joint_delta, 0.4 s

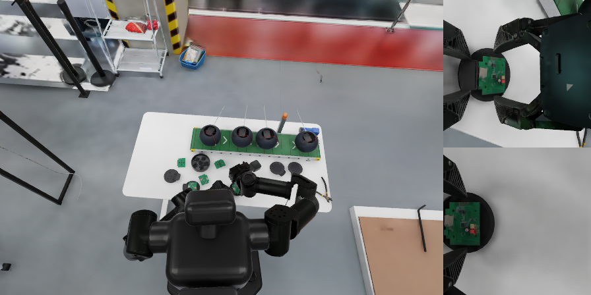R joints -50 -44 84 -116 -147 -46 -79, 344 -144 14, -2 -3 -100, -88 -47 3, 70. L joints -2 22 -47 -117 2 47 -16, 322 -103 13, 36 -67 -64, -88 -47 0, 43. Camera -147 -27 1395, 48 -2 -88, -2 -100 1

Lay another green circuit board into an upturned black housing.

R455492536476467476509501 L500501501497501501500513
